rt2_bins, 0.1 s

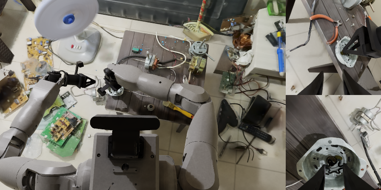R 534 113 34, -1 1 -100, 70 71 0, 28. L 550 238 77, 19 -82 -54, -55 -55 63, 30. Camera -10 -37 1384, 35 -1 -94, 3 -100 2

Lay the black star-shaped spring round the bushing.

0 127 129 128 128 128 128 194 128 128 128 128 128 128 170
